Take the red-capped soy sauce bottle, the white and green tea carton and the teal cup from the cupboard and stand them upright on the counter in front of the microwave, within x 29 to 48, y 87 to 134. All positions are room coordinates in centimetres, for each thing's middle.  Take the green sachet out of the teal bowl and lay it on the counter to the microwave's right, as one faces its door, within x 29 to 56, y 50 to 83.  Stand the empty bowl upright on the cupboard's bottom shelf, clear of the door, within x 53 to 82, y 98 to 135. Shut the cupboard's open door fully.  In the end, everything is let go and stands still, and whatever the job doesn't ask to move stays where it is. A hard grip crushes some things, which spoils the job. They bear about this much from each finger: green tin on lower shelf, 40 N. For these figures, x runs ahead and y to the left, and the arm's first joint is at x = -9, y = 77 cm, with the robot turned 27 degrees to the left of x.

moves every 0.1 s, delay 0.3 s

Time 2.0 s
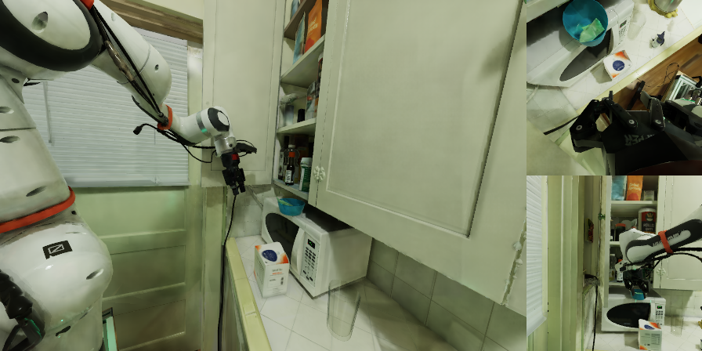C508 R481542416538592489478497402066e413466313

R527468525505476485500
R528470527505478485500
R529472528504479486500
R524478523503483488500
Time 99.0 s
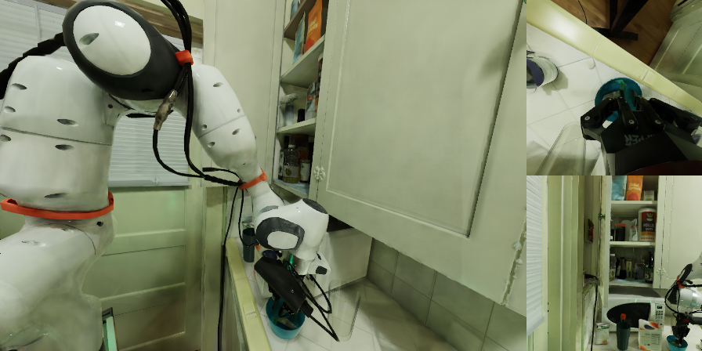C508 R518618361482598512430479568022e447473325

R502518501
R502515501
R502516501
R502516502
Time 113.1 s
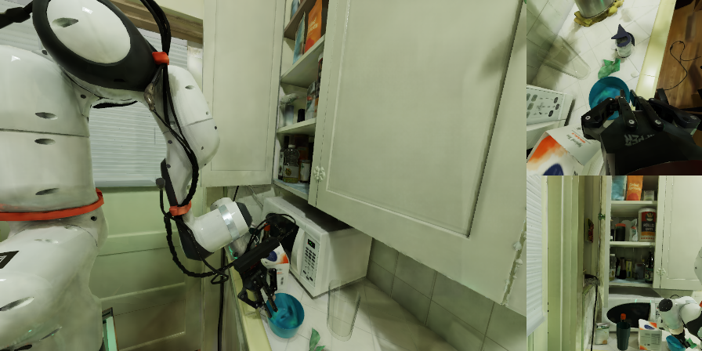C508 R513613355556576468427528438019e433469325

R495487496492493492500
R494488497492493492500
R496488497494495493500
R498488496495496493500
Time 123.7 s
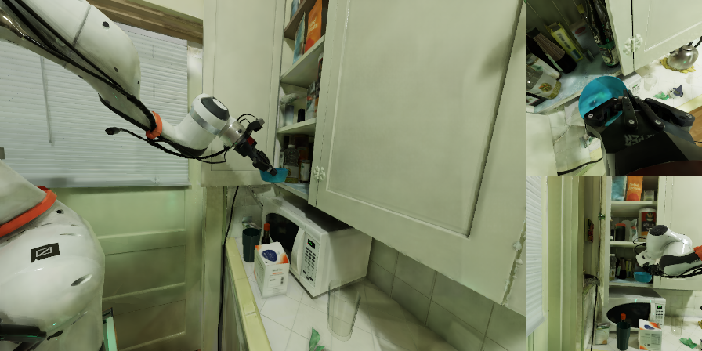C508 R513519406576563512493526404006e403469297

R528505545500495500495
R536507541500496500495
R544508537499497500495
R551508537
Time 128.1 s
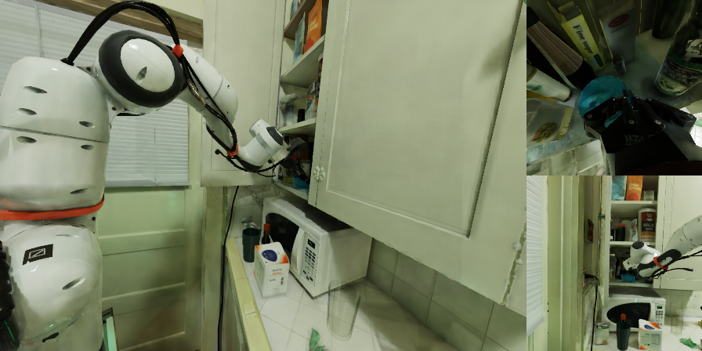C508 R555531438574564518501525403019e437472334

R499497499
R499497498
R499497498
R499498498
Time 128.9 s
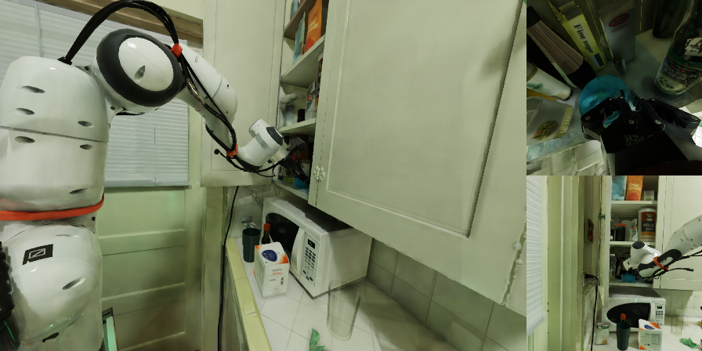C508 R555530438575564518502526403020e437471334

R477477495
R465477491
R463483488
R458490484498502502500
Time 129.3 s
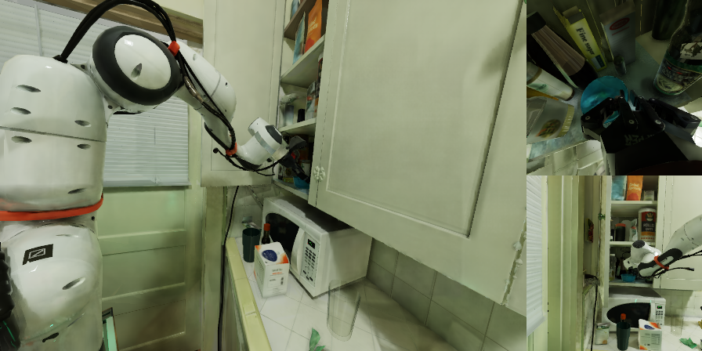C508 R553527438575563520503527404020e435471332

R455495481498502502500
R451499479498502502500
R459500481498502502500
R459501479497500500500
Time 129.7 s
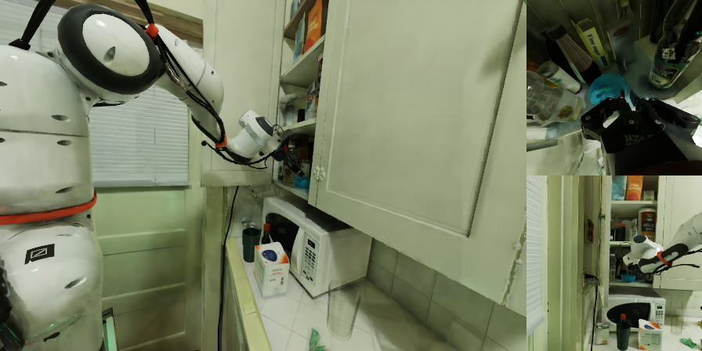C508 R543521436575562521505527404020e428468326

R458502478497498498500
R454504477496497496500
R461503481497497496500
R460504481496494494500
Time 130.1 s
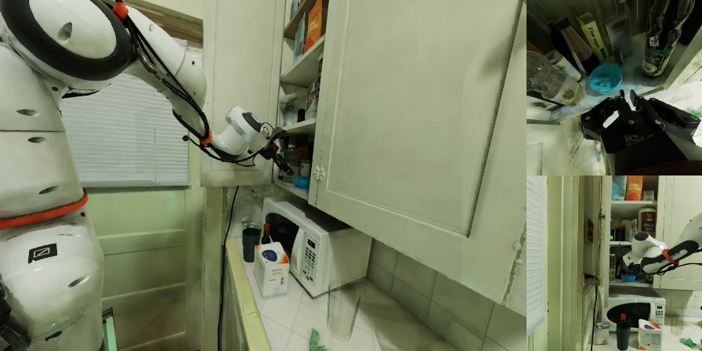C508 R531521432575563522508525403020e421467318

R460506481495491492500
R460507482495490492500
R456508482495488491500
R454507482495487491500
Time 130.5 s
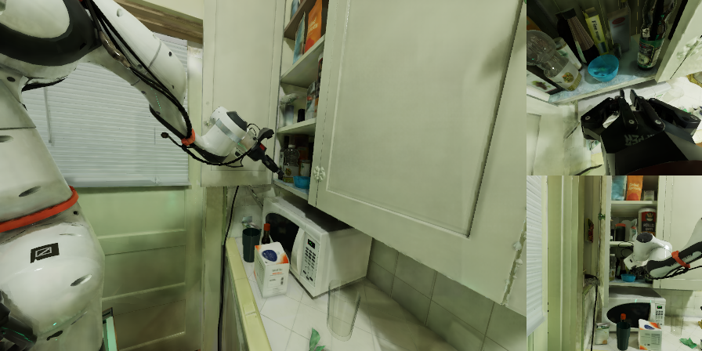C508 R519522428577559524516519403020e413466310

R456506483496487491500
R455505484497489491500
R454503486498490492500
R452502488498490492500
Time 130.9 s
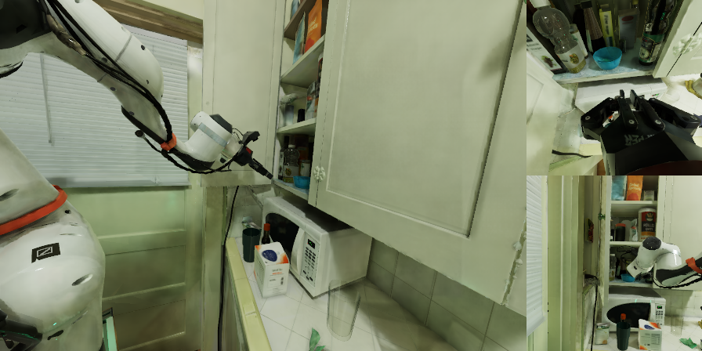C508 R506526423578553532531510406020e406468301

R461499491499493494500
R461497493501494495500
R460496495502495495500
R455496497502496495500
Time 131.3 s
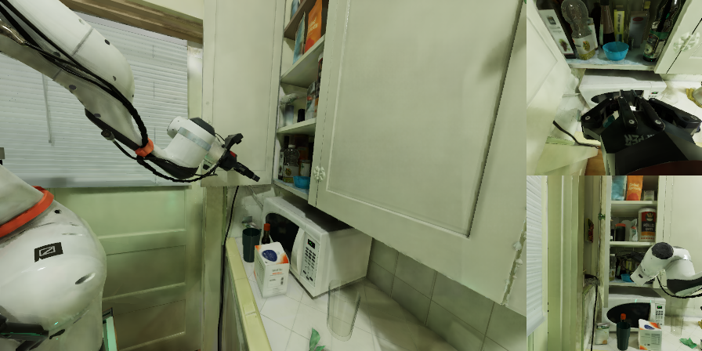C508 R492528420578549539543503410020e398471291

R463495498503497496500
R463494498503499497500
R462493498504500498500
R457493499504501498500
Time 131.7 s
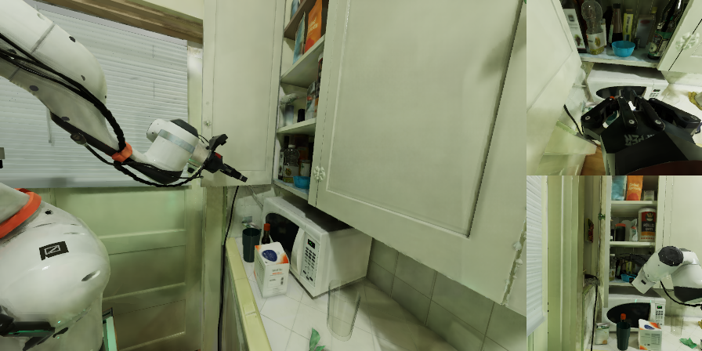C508 R479529419577545545549502413020e394475284

R464494498504502499500
R463494498504502500500
R461495497504502500500
R456495498504502500500
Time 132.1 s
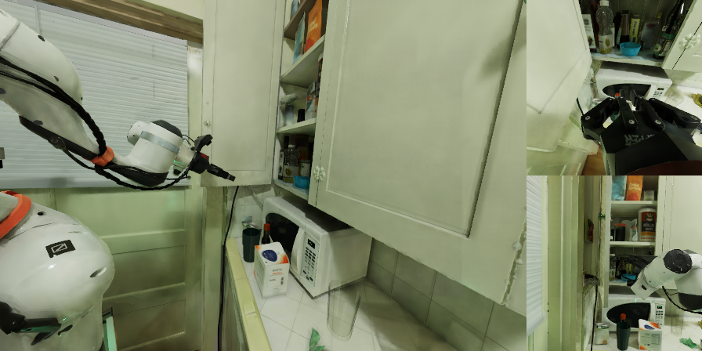C508 R467529420577541549553502415020e391479278

R463495498504502500500
R462495498504502500500
R460495498504502500500
R454496499504501500500
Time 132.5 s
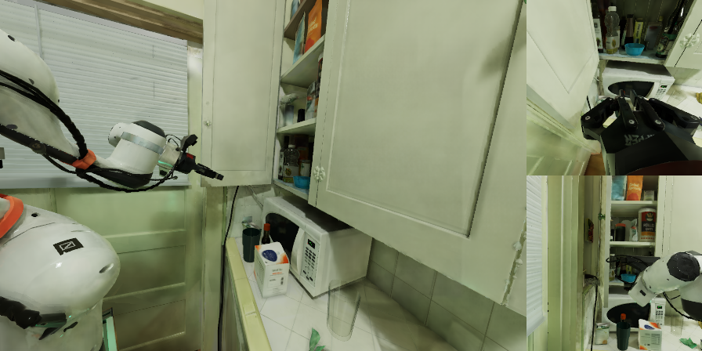C508 R455528420577538552555504416020e390482273

R461496499504502501500e510502492
R460496500504502501500e510499495
R458496502504502501500
R453496504504501501500
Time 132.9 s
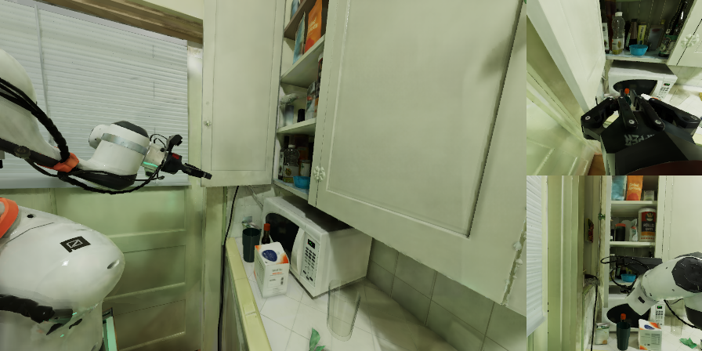C508 R443528420576535555556505418020e390484269

R460494505503502502500
R461494513503503502500
R460494520504504503500
R456497528504504504500
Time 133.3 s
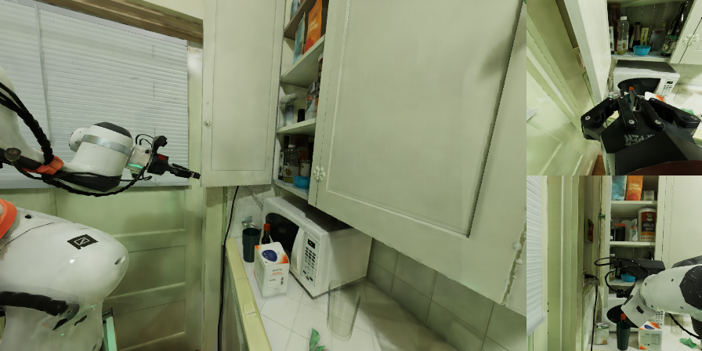C508 R432529420576531557558507419020e391485268

R467499525502504505500
R472500533502505506500
R475501540502507507500
R474500546502507507500
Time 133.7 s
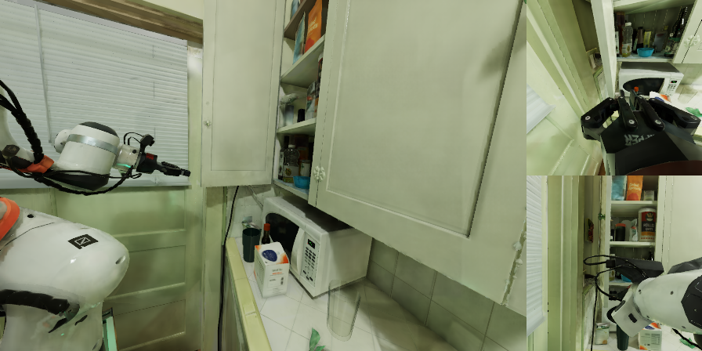C508 R421527424576527559559510420020e389483272

R477501553502508507500
R482501558502508507500
R487500554502507507500
R502500552502506506500
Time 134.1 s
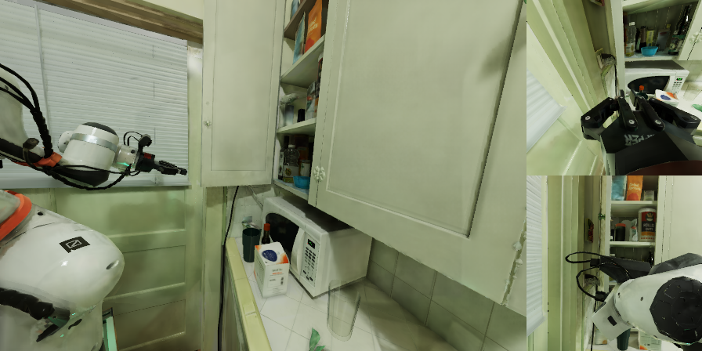C508 R416527433577527557556514418020e387479283

R514499547502506506500
R515498537502505505500e523483548
R517497531501504504500e523486540
R514497526501504504500
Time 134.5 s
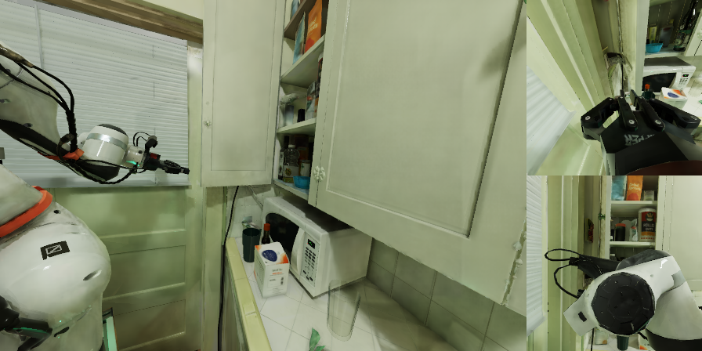C508 R416528446579529554552517416020e386474297

R514496522501504503500
R514495520502503503500
R510495517502503503500
R508494515502503503500
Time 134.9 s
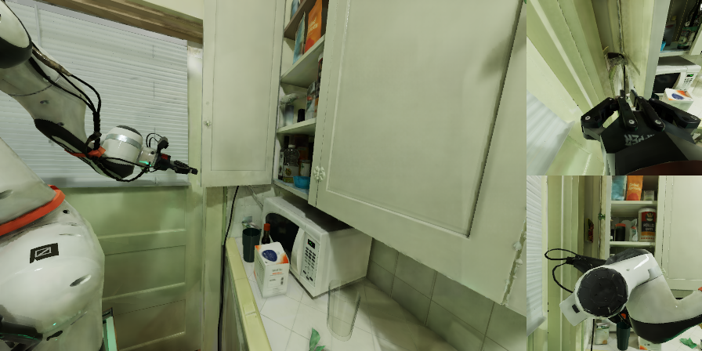C508 R422529452580530552550517415020e390471305

R507494515502502503500
R507494515502502503500
R507494515502502503500
R507495515502502503500
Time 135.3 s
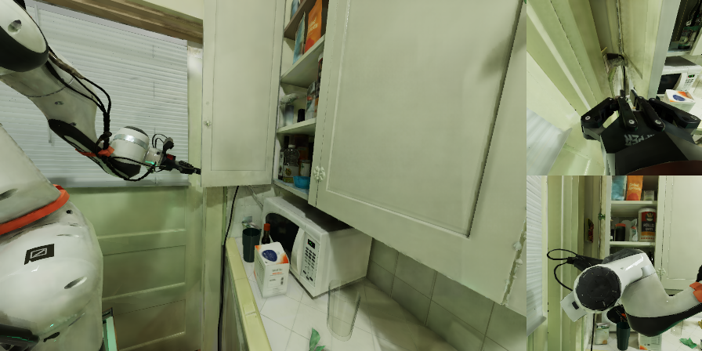C508 R426529454580530552549517414020e391471308

R507495516502502503500
R505495514501502503500
R502495513501502503500
R500495512502501503500
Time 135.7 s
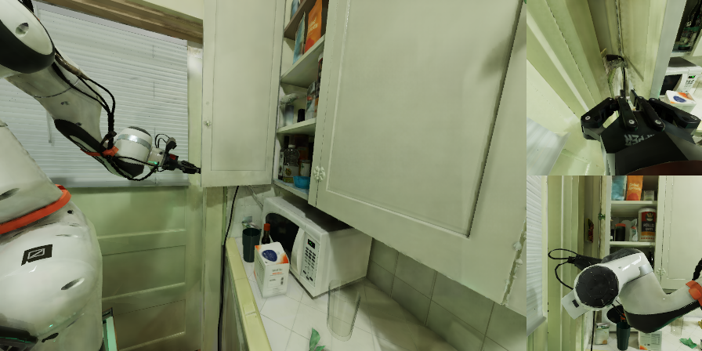C508 R428528455581529551548517414020e392470310

R499494511502501502500
R499494510502501502500
R500495510502501503500
R500496509501502502500
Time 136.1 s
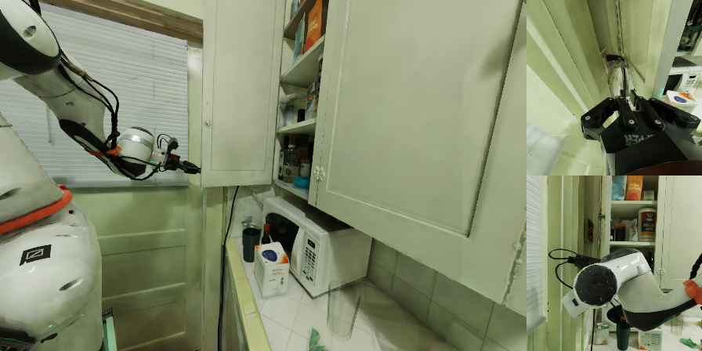C508 R429529456581530551548517414020e393470311

R501498506
R500499504
R499501501
hold
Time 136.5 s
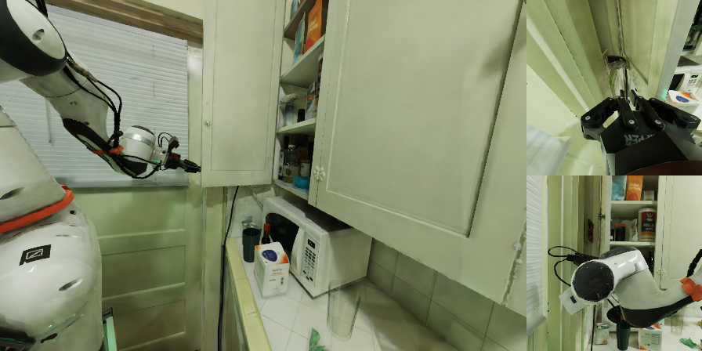C508 R429527458581531551547519414020e394470313

R498499498
R499499498
R500498498
R501498498
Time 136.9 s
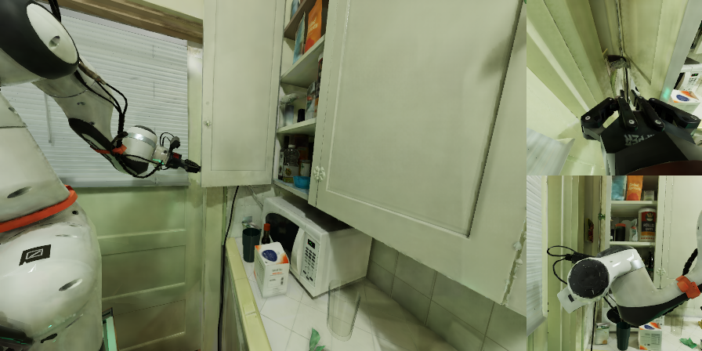C508 R429528459581531550546520413020e396469314

R501498498
R501498498
R501498498
R501498498
R500499498
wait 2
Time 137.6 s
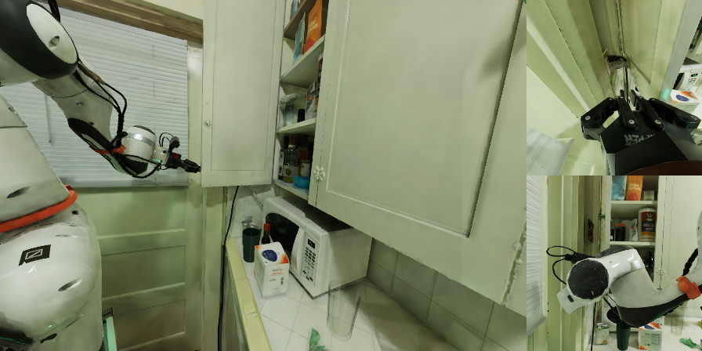C508 R429527459581531550546520413020e395469314

R500502499
R500502499
R500502499
hold
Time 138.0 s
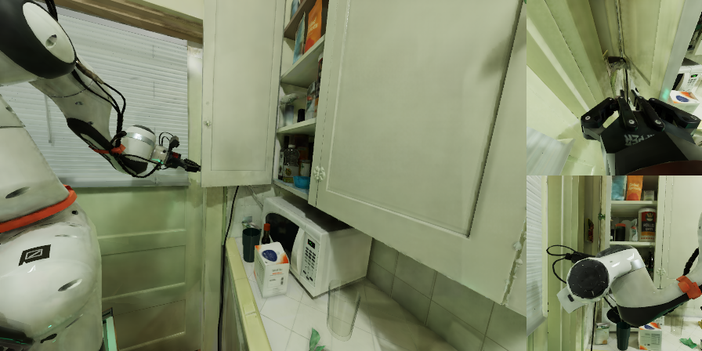C508 R429527459581530550546520413020e395469314

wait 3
R505500492500499501480
R511500484499499500480
R518500475499499500484
R521500468498499500494
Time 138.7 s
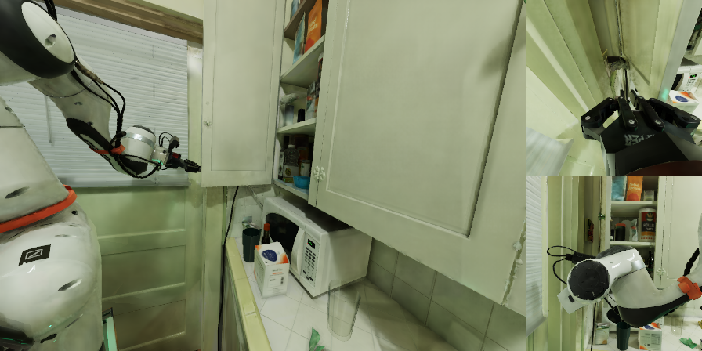C508 R429527458581530550546519413017e394469313

R521500463
R522500460497499500500
R526500458497499500500
R528500457496499500500
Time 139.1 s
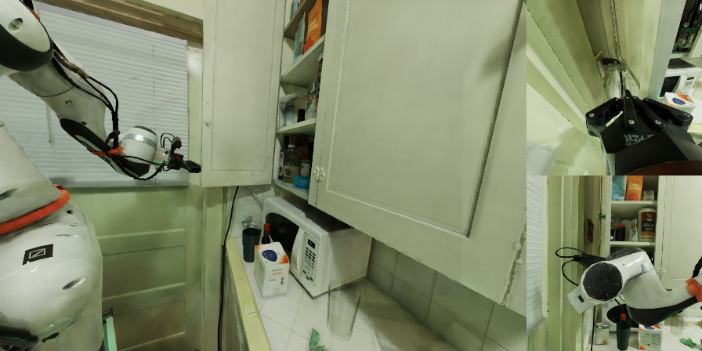C508 R435527452581529550547518413000e391471306

R520500468497499501500
R521500469497499501500
R523501469496499501500
R521503472496498501500
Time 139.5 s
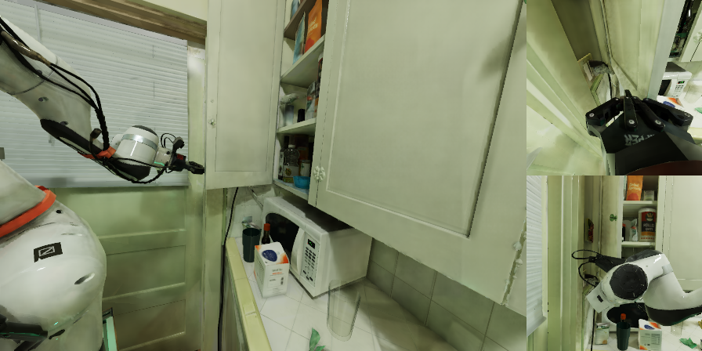C508 R444527441582529549547515413000e388473296

R524503471496498501500
R527503471496497500500
R526502474496497500500
R529502474496497499500
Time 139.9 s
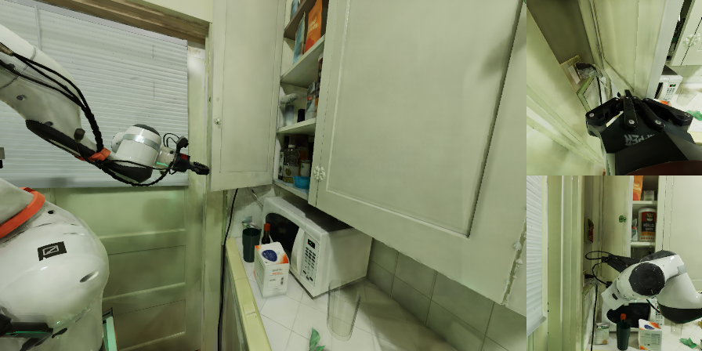C508 R452527433583529547546512412000e386476289

R531501474495497498500
R528502478495497498500
R532502479496497499500
R536501480496497499500
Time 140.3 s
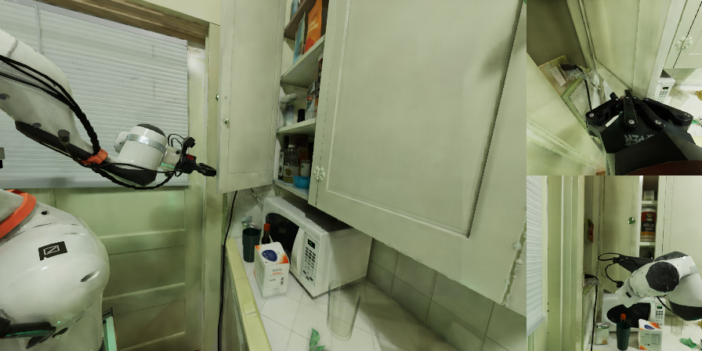C508 R461527425583530547546508412000e385479284

R534501483496497499500
R538501484496498499500e504498501
R540501485496498499500e506495505
R536502488497498500500
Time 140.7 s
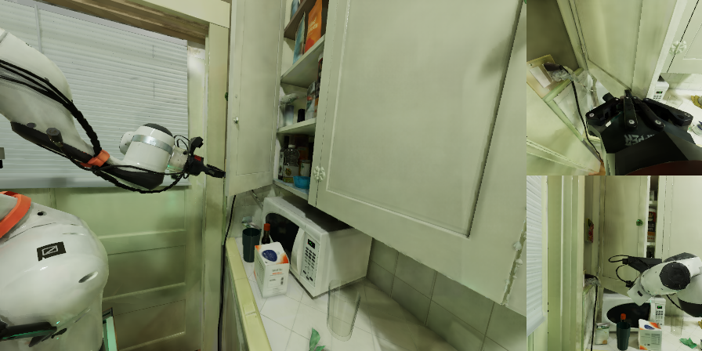C508 R472527418583530546547505412000e385480281

R539503490497498501500
R542504492
R539505495498499501500
R543505498
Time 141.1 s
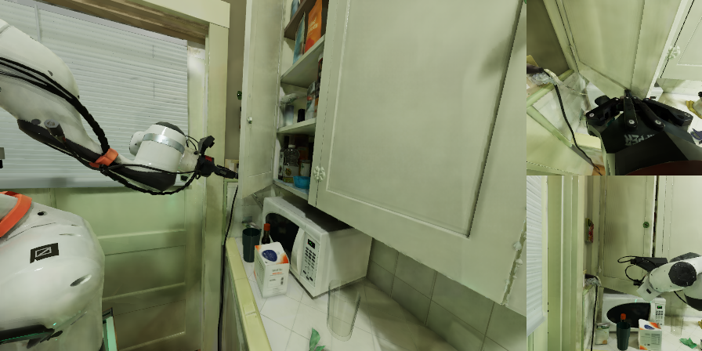C508 R483526413584529546547501412000e385479282

R546504502
R543504505499499503500
R547504507499499503500
R550504509500500503500
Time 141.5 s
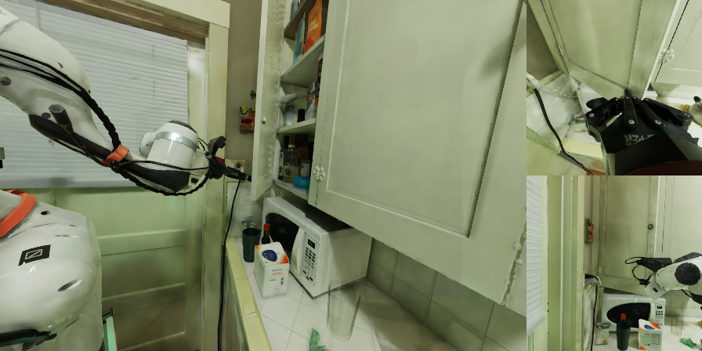C508 R494526408585528545547499412000e387477285

R545504510500499503500
R548505512500499504500
R550506513500499504500
R540505513500499503500
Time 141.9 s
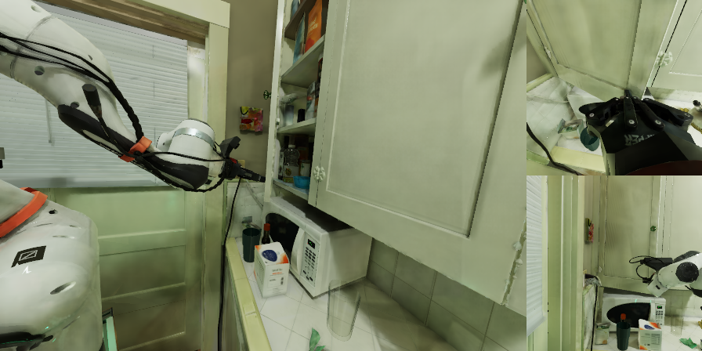C508 R506526407585528544546499411000e393473291

R541506515
R541506516500499503500
R543506517
R542506517500499503500
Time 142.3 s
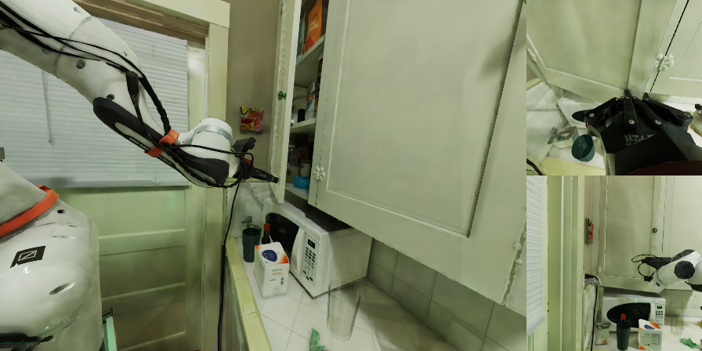C508 R517526408585529543545499411000e400470296

R534506516
R529507516
R525506516
R520506515
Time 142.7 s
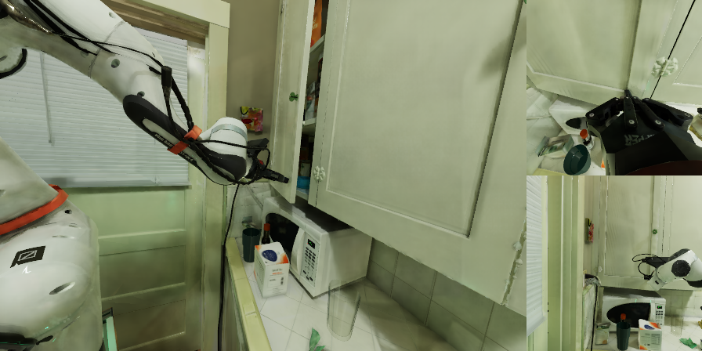C508 R527526409586529542544500410000e407468302

R518505514
R516506514
R516506513
R515506513
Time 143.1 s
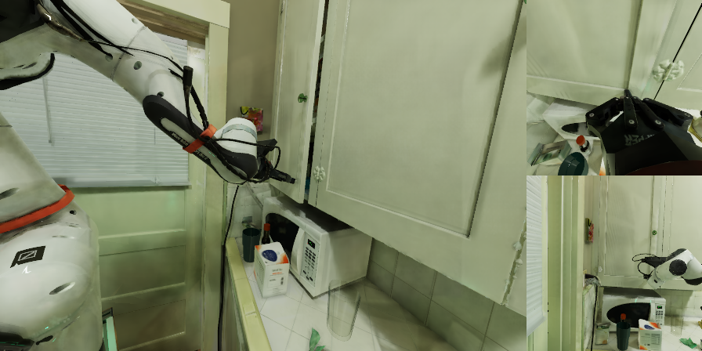C508 R533526410586530542544500410000e412467305

R515506513
R515506513
R512506512
R509506511
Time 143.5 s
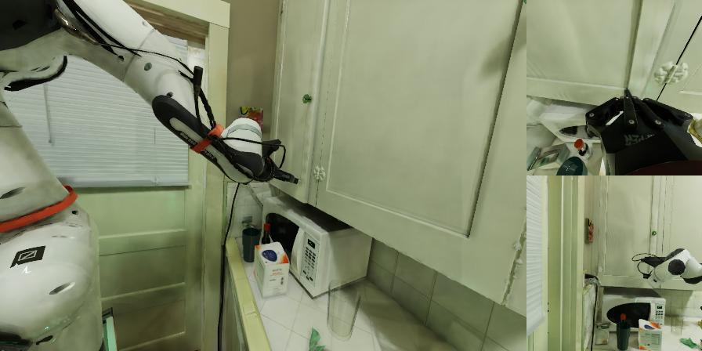C508 R536526411586530542544500410000e414466307

R506506511
R505505510
R505504508
R504503506
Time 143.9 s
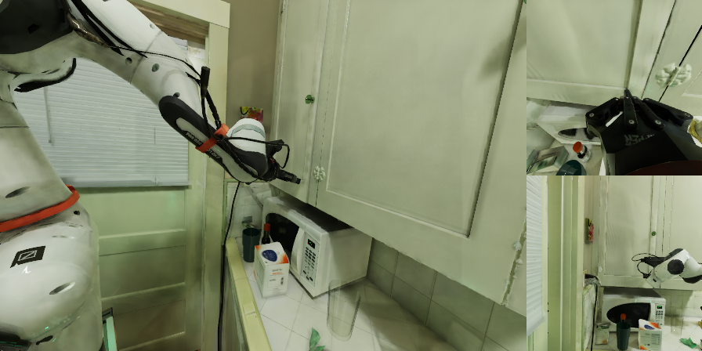C508 R537526412585530543545500411000e416466309

R502502503
hold
hold
R499498499
